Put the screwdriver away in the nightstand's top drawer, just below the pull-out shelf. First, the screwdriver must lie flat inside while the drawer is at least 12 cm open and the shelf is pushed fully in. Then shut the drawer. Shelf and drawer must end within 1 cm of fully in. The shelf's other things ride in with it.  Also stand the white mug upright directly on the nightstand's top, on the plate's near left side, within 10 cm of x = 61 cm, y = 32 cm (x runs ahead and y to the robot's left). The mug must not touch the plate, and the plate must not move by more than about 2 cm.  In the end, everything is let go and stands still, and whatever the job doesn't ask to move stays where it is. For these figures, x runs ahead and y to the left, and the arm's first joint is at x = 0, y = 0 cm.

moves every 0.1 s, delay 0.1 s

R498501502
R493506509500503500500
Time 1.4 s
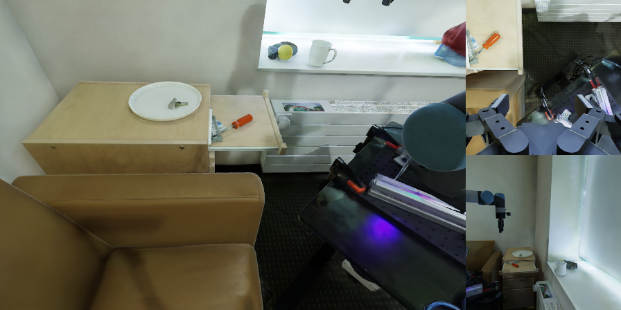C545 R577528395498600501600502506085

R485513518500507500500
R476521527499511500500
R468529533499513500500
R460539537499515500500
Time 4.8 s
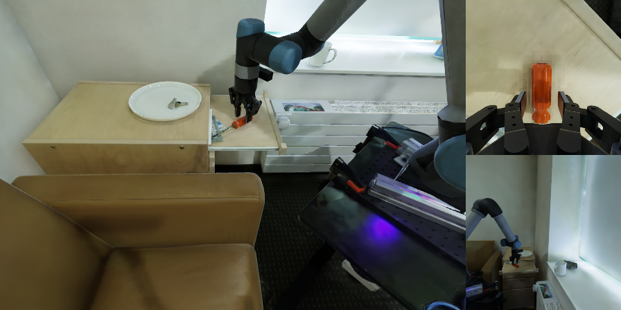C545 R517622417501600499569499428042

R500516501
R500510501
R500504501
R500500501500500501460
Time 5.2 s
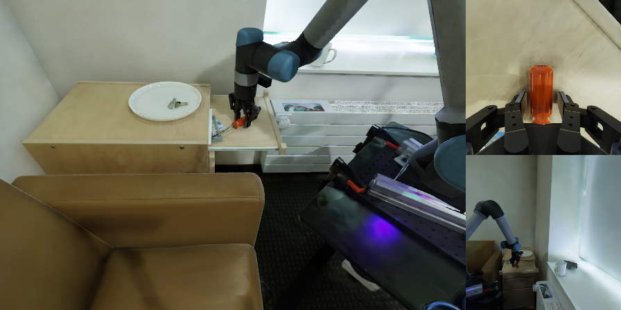C545 R517627417501600499569499428042

R500500501500500501460
R500500501500500500460
R500500501501500500473
R500500501500500500472
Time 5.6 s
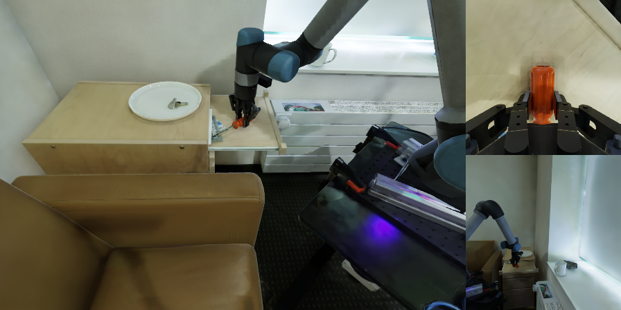C545 R517627417500600499569499428028

R500500500500500500472
hold
hold
hold
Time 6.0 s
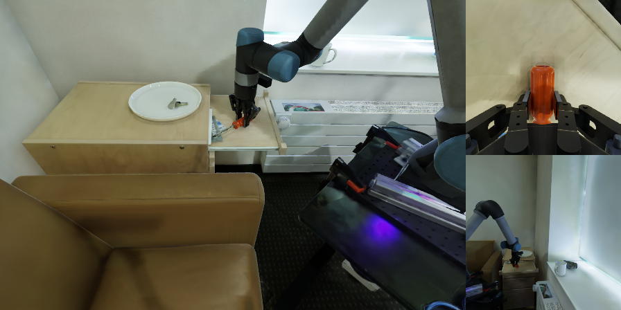C545 R517627417500600499569499428028

hold
R502479502501499501490
R505458503501498502490
R514453509502492506490
R522464513503486509490
R528473516504481511490
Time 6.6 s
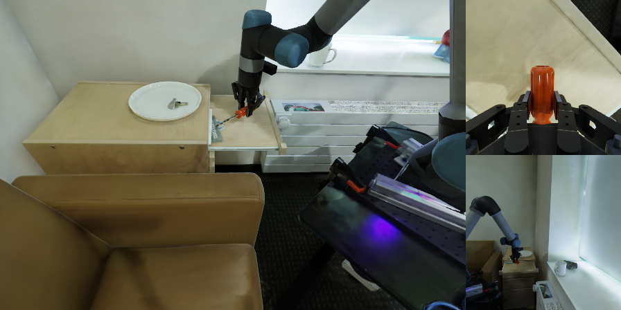C545 R520615419496600501573504432028

R528473517505481511490
R528474517505482511490
R529474517505482511490
R529473517504482511490
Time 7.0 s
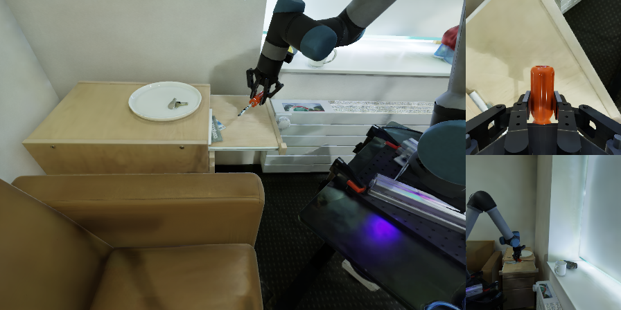C545 R531606425482598504586518452028

R529473517504481511490
R528473517505481511490
R529474516505481511490
R529474516505482511490
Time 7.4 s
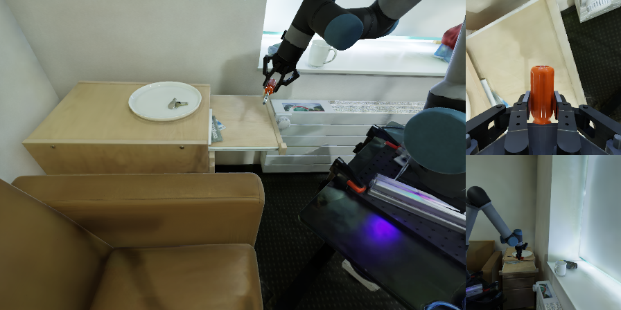C545 R541597431467594503591532474028

R529474516504482511490
R529473516504482511490
R529473516504481511490
R519482511503488508490
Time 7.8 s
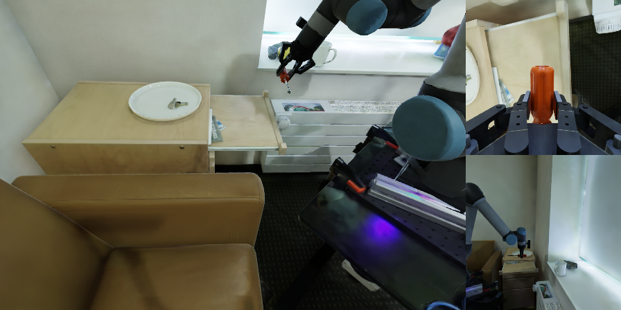C545 R551588437454589498589546498028

R508491506502495504490
hold
hold
hold
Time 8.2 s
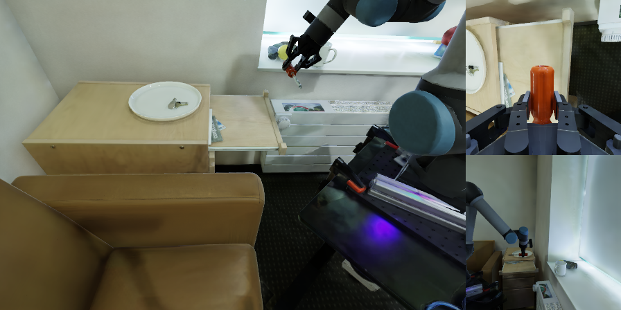C545 R555585439450587497586550505028

hold
R500506502
R501523507
R502547512
R503569513
R504582509
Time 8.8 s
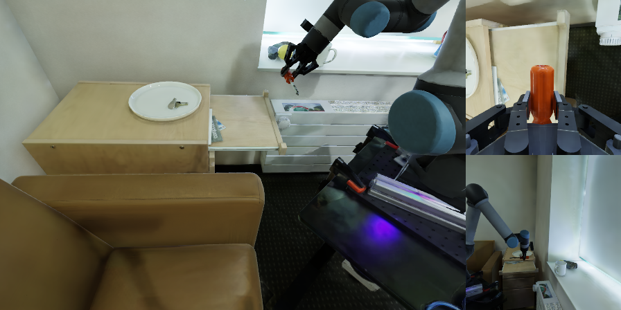C545 R555595442450587497586550505028

R505585502
R506580496
R505566492
R504543493
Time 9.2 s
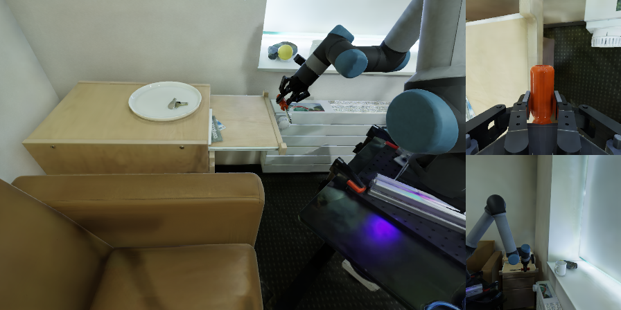C545 R557624443450587497586550505028

R502520495
R501505498
R500501498
hold
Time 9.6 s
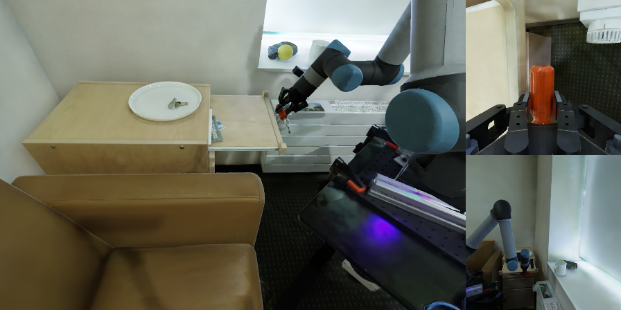C545 R558632442450587497586550505028

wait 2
R494501499
R488501499500500501490
R483501499500500502490
R483501499
R482501499500500503490
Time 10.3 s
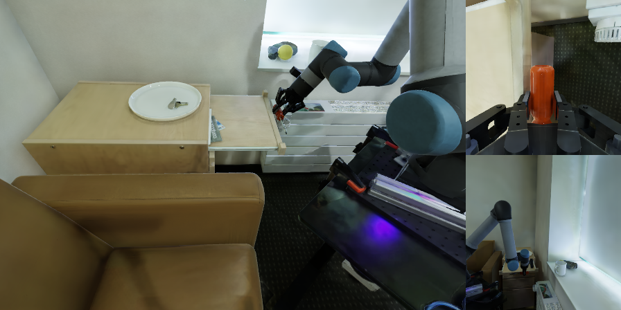C545 R554632442449586497586551505028

R482501499
R482500499500500503490
R483500499
R483501499499500503490
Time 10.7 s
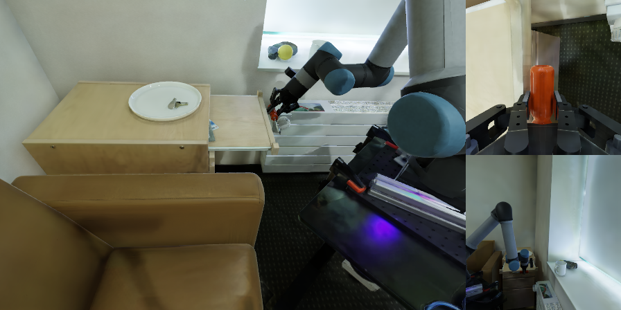C545 R548632441446584497584554505028

R482501499499500505490
R481501499500500506490
R481500499500500506490
R481501499500499505490
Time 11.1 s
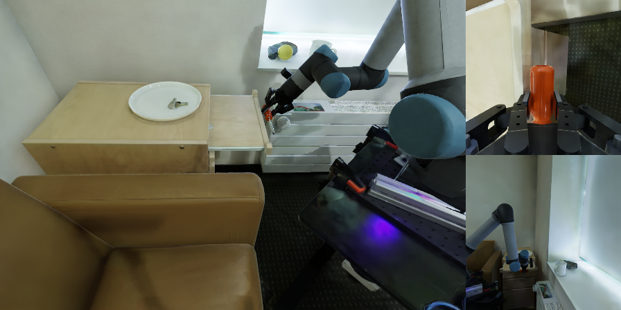C545 R542632441442581497581558504028

R481501499500499505490
R481501499500500505490
R482500499500500505490
R482500499499500505490
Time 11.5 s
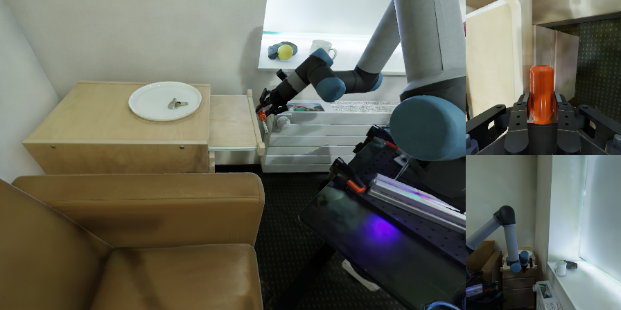C545 R536633440437577497577563504028

R482500500500499505490
R481501499500500506490
R481501499500500506490
R481500499500500505490
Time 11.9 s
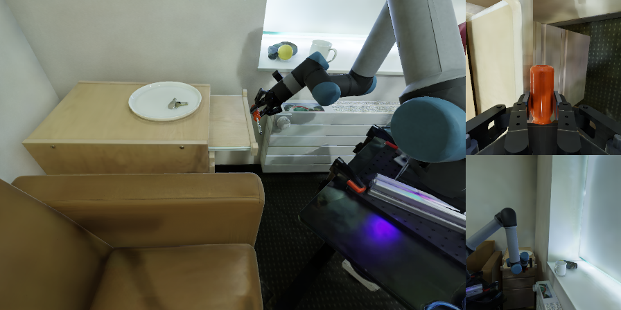C545 R530633440432573496573568504028

R482500499500500505490
R482500499500500505490
R482501499499500505490
R482501499500499505490
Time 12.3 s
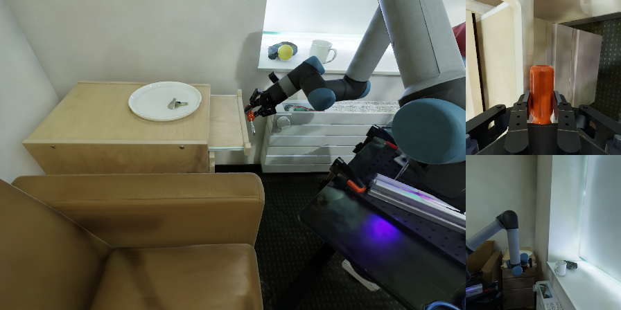C545 R524633440427569496569573503028

R482501499500499505490
R481500499500500506490
R481500499499500505490
R481500499500500506490
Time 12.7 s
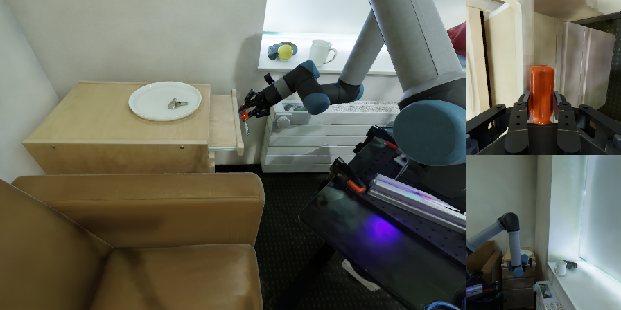C545 R518633440423564496564577503028

R482501499500499505490
R482501499500500506490
R482501499500500505490
R482500498500500504490
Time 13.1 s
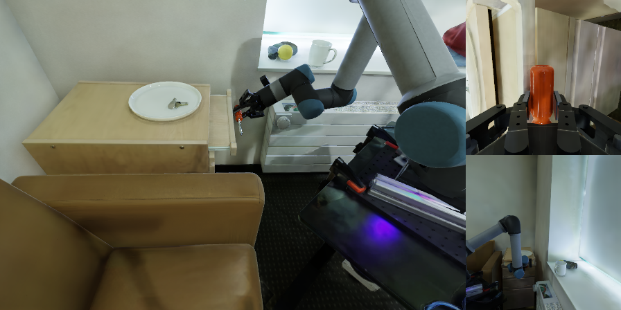C545 R512633439419558496558581503028

R482500498
R482500498
R482501499
R482501499500500501490
